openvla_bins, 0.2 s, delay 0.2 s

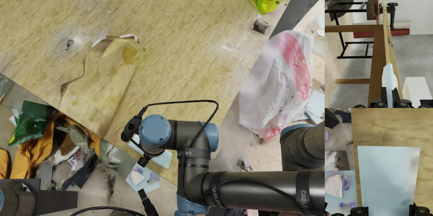R -33 144 967, -6 28 96, 55 -79 27, 48. L -73 300 1008, -47 -85 22, 6 -28 -96, 9. Camera 1018, 6 -29 -96

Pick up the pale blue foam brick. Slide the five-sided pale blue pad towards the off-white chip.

147 99 139 128 128 128 23 126 128 108 128 128 128 0
